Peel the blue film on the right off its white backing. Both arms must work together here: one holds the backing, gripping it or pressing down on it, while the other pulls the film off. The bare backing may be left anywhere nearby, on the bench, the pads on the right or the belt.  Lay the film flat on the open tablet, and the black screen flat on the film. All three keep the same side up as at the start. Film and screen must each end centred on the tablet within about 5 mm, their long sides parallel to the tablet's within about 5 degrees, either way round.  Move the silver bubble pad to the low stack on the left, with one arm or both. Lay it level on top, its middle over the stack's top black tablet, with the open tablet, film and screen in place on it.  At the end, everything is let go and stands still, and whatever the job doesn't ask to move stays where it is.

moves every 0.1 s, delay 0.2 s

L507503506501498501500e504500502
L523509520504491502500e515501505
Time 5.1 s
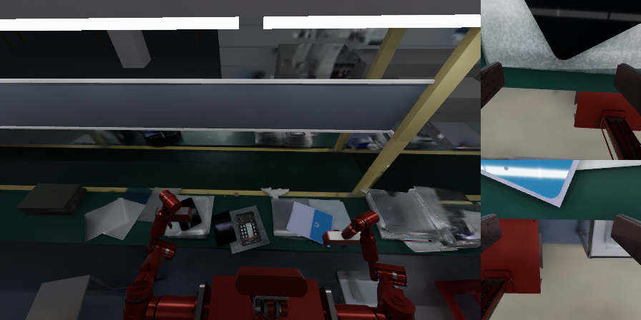C548 R616775338500600505600500499094e645747300 L411763360498600498600502501094e395737324

L541514535509487503500e527502508
L551515542513486504500e533502509
L549511539513488503500e531501508
L533505526509493502500e521500505
L512501510504497501500e508500502
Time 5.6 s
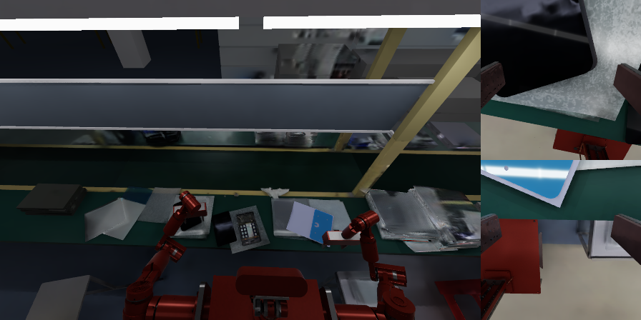C548 R616775338500600505600500499094e645747300 L433770376493599514598504520094e405738327

L501500502
hold
hold
hold
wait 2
L503503505503498500500e501502499
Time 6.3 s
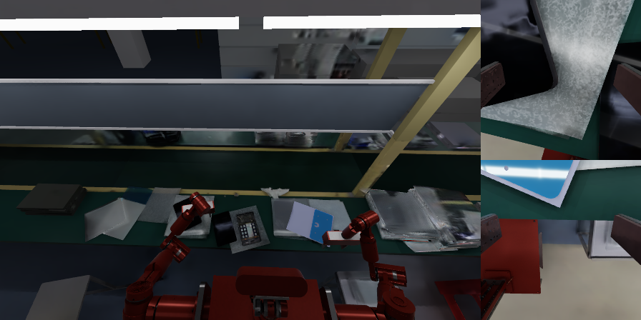C548 R616775338500600505600500499094e645747300 L436770379492598517597504522094e409738328

L514510518509495502500e505504498
L528517531516494504500e511507497
L540518538522495503500e514509495
L548515536524498501500e515510494
L548510527520502500500e514508495
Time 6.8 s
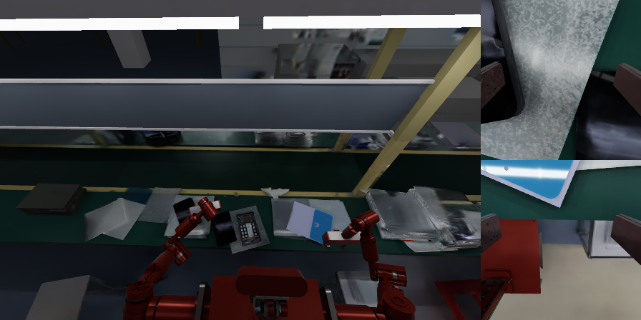C548 R616775338500600505600500499094e645747300 L446775391486591539595501532094e412740327

L533504515513503499500e509505497
L515502505505501499500e503502498
L503501500
hold
hold
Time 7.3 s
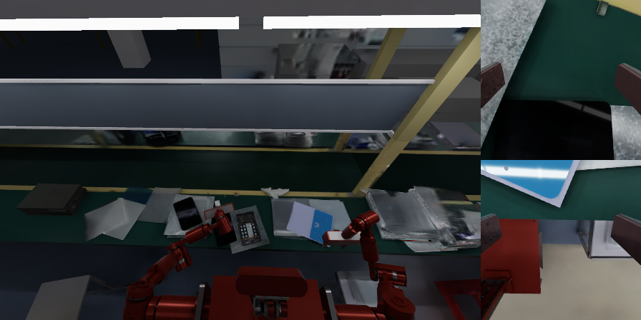C548 R616775338500600505600500499094e645747300 L460777398488582557595494529094e416743325

hold
hold
L501502500500500500485
L501504500500500500485
L502505500500501500478e508510491
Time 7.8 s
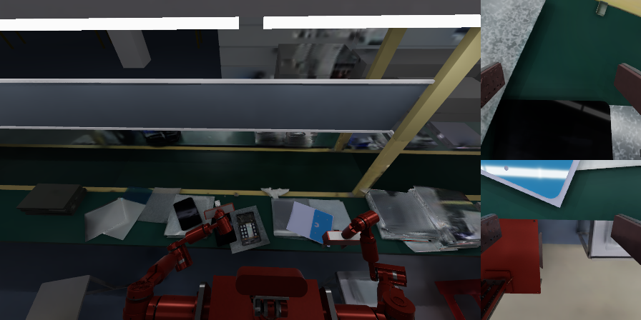C548 R616775338500600505600500499094e645747300 L460778398488582556595494530086e417743324

L502505500500501500482e511512489
L502505499500500500477
L502504500500500500482
L501508500500501500492
L500511500e505510490
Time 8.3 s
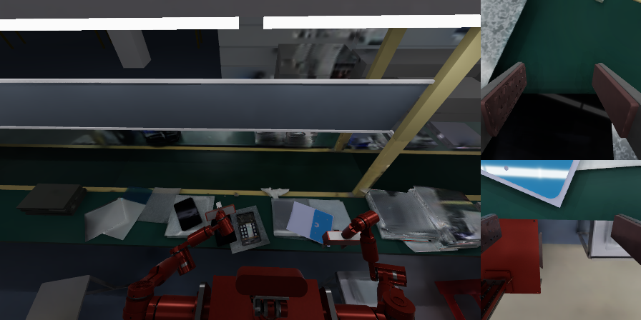C548 R616775338500600505600500499094e645747300 L462781397489582556596494529051e420747321

L499509500e507510490
L500506500
L500503499
L501503496
L502502492
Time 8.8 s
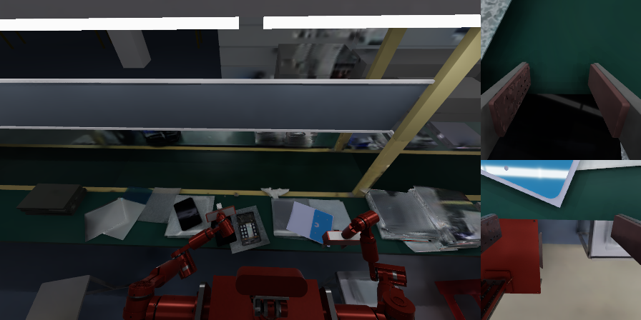C548 R616775338500600505600500499094e645747300 L462784397489582557596493528049e421750318

L503501488
L504501486e509509489
L505501486e511510488
L505501486
L504501487
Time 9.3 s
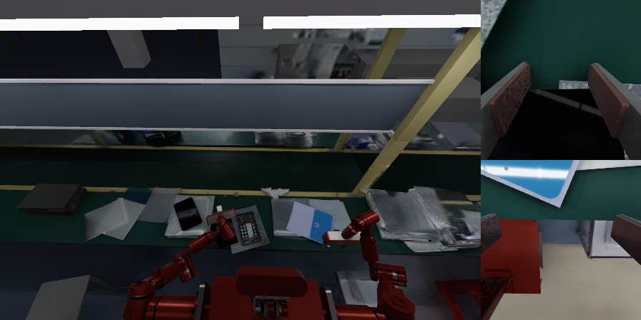C548 R616775338500600505600500499094e645747300 L464784392489581557596493528049e423752315

L503501488
L503501489
L503501490
L502501495e506504494
Le505503496
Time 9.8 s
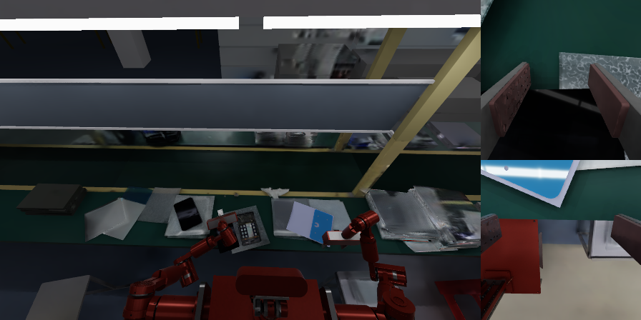C548 R616775338500600505600500499094e645747300 L465784386489581557596493529049e424755312

L500495499
L499489500
L499487502500500501474
L499486503500500501474
L499486504500500500488
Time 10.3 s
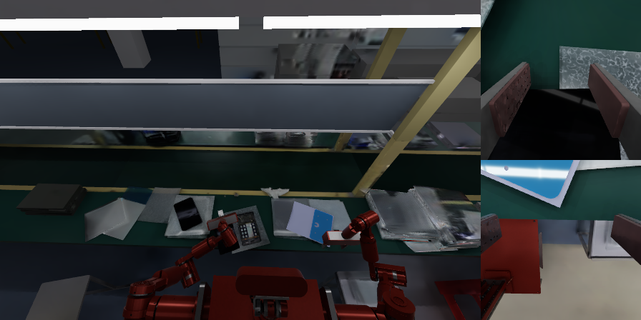C548 R616775338500600505600500499094e645747300 L466782385489582556596493529034e426754312

L499487504
L499492502
L499497500
hold
hold
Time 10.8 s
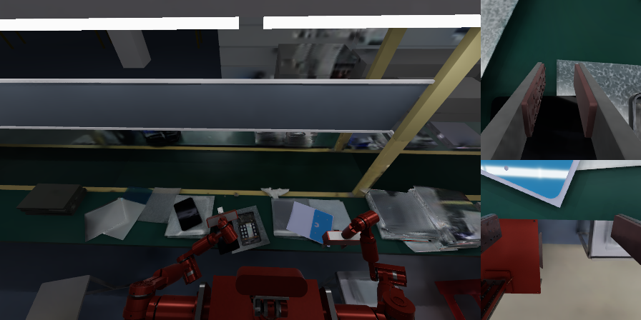C548 R616775338500600505600500499094e645747300 L466777386489582556595493529023e428752314

hold
L508500502500505500500e500499501
L531502505499515498500e500497504
L558501505498527495500e501494507
L578498501499535492500e502491510
L589492494500539490500e502490511
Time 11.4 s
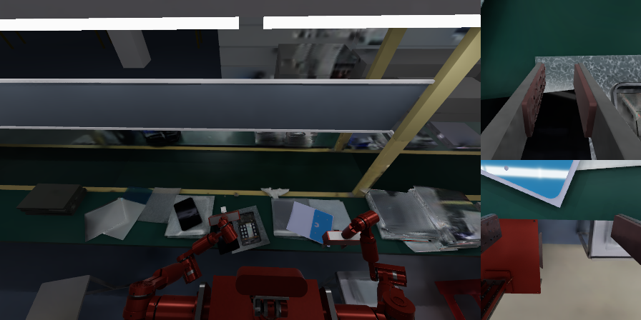C548 R616775338500600505600500499094e645747300 L478777387504583556599490507023e428751316

L588486486501538489500e503489512
L578481481502533488500e502490510
L560481481503525489500e501492508
L536487487502515493500e500495505
L513495495501506497500e500498502
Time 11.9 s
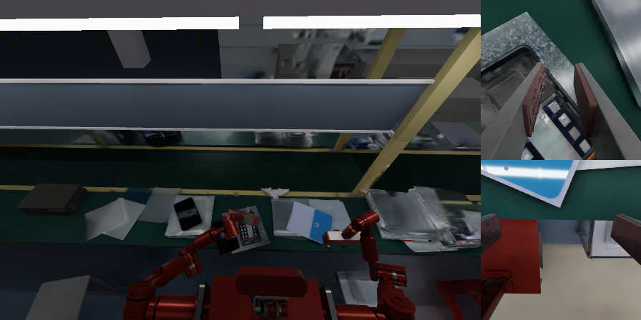C548 R616775338500600505600500499094e645747300 L521770379552576539580472447023e429746320

L502499500
hold
hold
hold
L503501499e501500500
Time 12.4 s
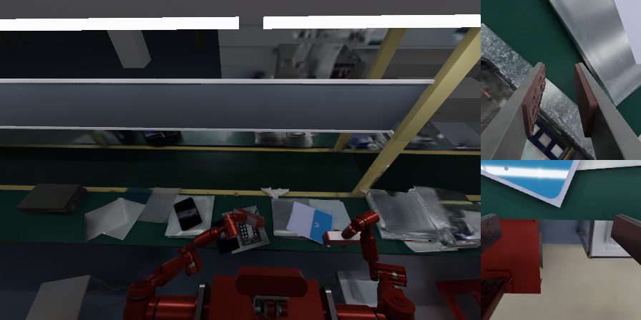C548 R616775338500600505600500499094e645747300 L524769377556574537577470443023e429745321

L510502498501504499500e503501499
L520504496503509497500e504503497
L529505493504512495500e505504495
L536506491506513494500e507505494
L541506489508514493500e509506492
L542505489509515491500e510507491
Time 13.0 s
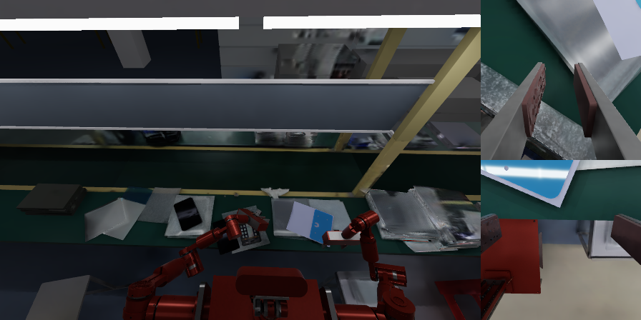C548 R616775338500600505600500499094e645747300 L536771375566568532564470429023e431747319

L543503489510515490500e510507490
L542501490512513489500e511506490
L539499491513511489500e511506489
L534499493513508489500e511506489
L529498496513506489500e510506490
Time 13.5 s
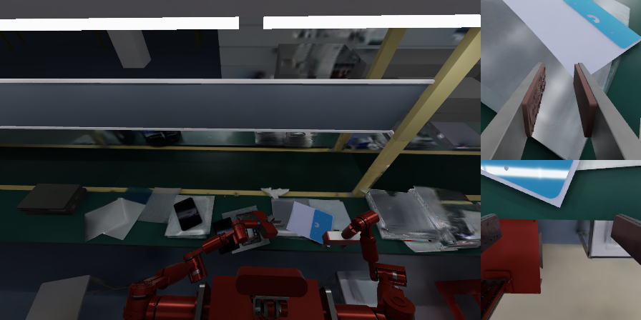C548 R616775338500600505600500499094e645747300 L558772368585547524538479410023e436750314

L524498498513504491500e510505490
L519497500512501492500e509504491
L514497502511500493500e507504492
L510499502510500495500e506503493
L507499502507499496500e505502495
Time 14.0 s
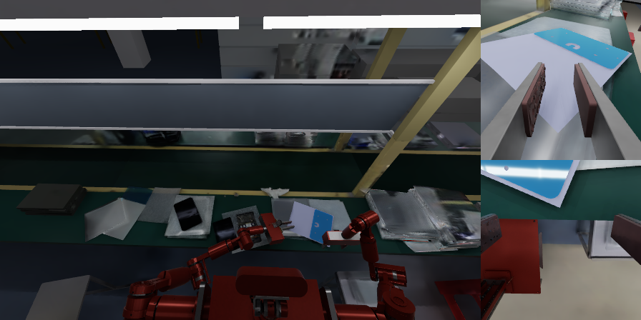C548 R616775338500600505600500499094e645747300 L569771367592526528530495405023e441753309

L503500501503499497500e502501497
Le500501499
hold
hold
hold
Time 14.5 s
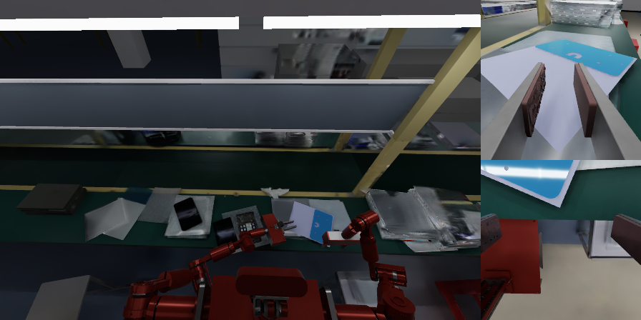C548 R616775338500600505600500499094e645747300 L571771368593520530531500405023e442753307

hold
L500503499500500500507
L500507499500500500507
L501508499
L500507499
L500506499
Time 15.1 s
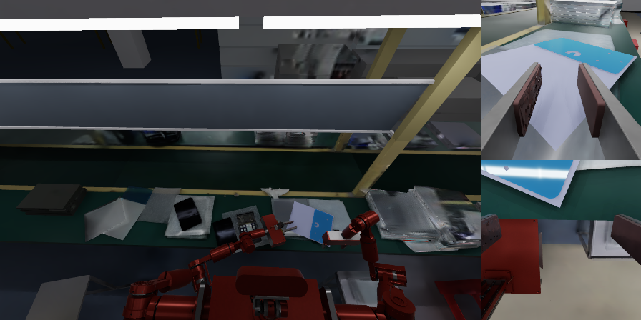C548 R616775338500600505600500499094e645747300 L571773367593520530531499405030e442753307

L500504500
L500504500e503502496
L500504500e503502496
L500504500
L500504500
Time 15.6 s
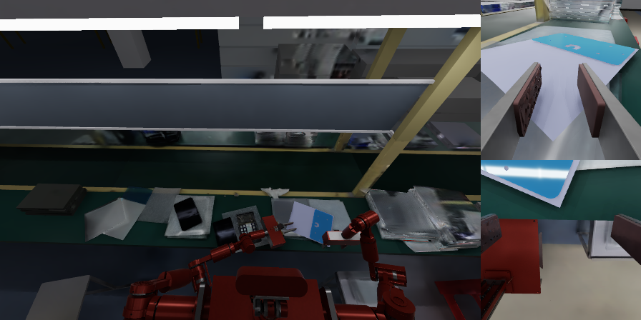C548 R616775338500600505600500499094e645747300 L571775367593520530530500405030e442753308

L500503500
L500504500
L500503500
Le503502496
L500502500e504502495
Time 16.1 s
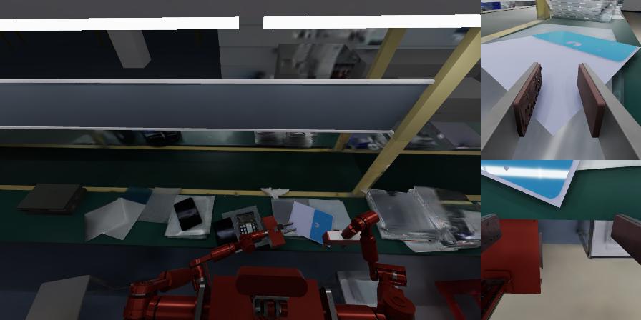C548 R616775338500600505600500499094e645747300 L571777367593520530531499405030e442753308

L501503500
hold
L500502500
L499503500
L500502500
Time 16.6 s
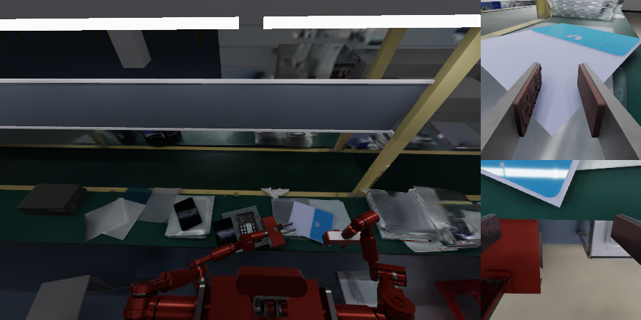C548 R616775338500600505600500499094e645747300 L571778368593520530531500405030e443753307

L500502500e503502496
L500503500e503502496
L500504499
L500503499
L500503500
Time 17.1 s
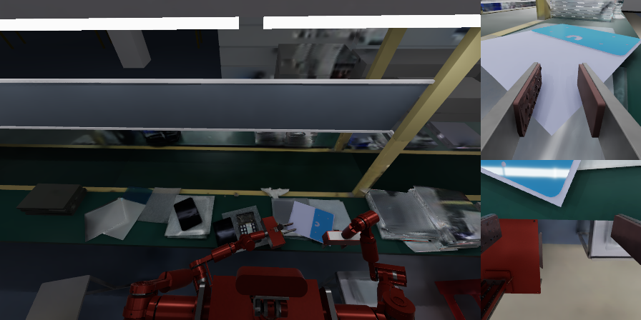C548 R616775338500600505600500499094e645747300 L572778368593519530531500405030e443753307

L500504500
L499503500
L499502500e502502496
L499502499e502502495
L500503498
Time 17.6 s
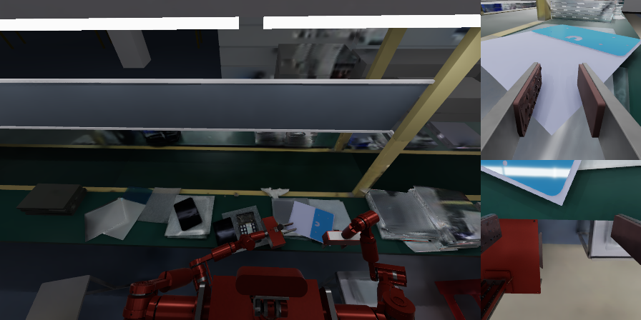C548 R616775338500600505600500499094e645747300 L572778368593519530531501405030e443752308

L500503499
L500502499
L499502500
L499502500
L500502499
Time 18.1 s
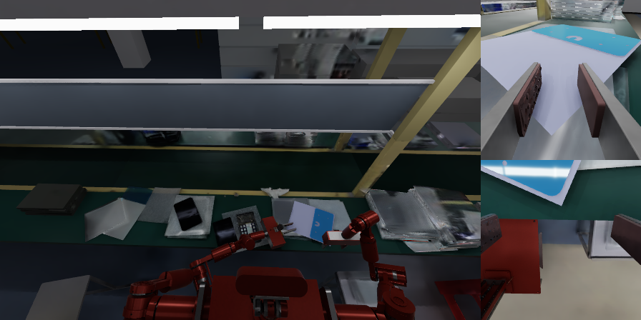C548 R616775338500600505600500499094e645747300 L572778368593519530531500405030e444753307

L500503499
L499503499
L499502500
L500502500
L500502499
L499503499
L499503499
L500502500
R496500507500503500500e495499504
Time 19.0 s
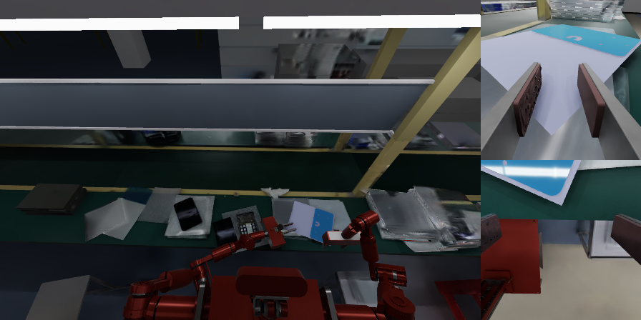C548 R616775338500600505600500499094e643746301 L572778368593519531531500405030e444753307

R486502526502510500500e483497515 L499502499
R475502547504516498500e469494526 L499502499
R470501557505520495500e460489533 L500502499
R471498557506520493500e458485533 L500503499
R477496548506516492500e462485526 L499503499
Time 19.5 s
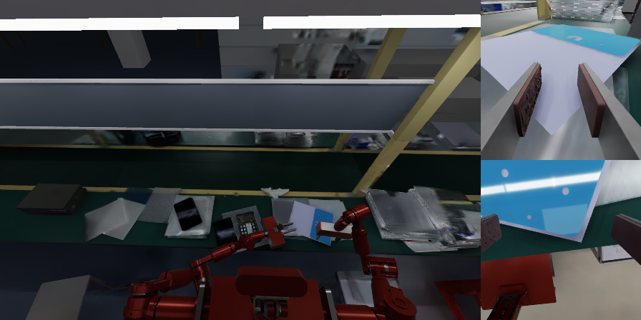C548 R608775355505600508597497476094e635744309 L572778368593519530531500405030e444753307

R486496530505510494500e475490516 L500502499
R494498511502503498500e490496506 L500502500
R499500502 L499503500
L499502499
L500502499
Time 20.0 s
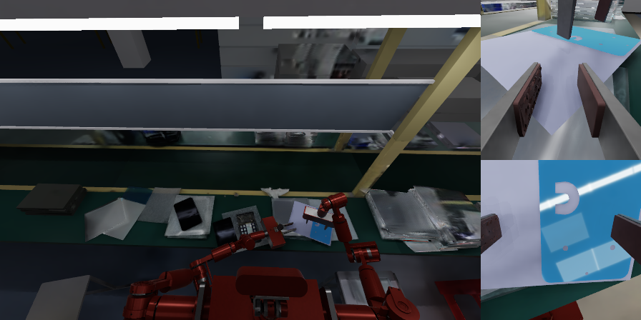C548 R602775368514598512592491461094e623740318 L572778368593519530531500405030e444753307

L500503499
L499502500
L499502499
L500502499
L500503499
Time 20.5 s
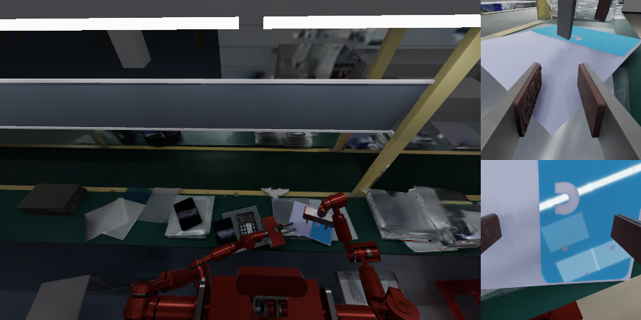C548 R602774368514598512592491461094e623740318 L572778368593519530531500405030e444753307

L500503499
L499502500
L499502500
L500503499
L500502499
R500502500500500500483 L499502500
R500505500500500500483 L499503499
R500506500500500500477 L500502499
R500506499500500500481
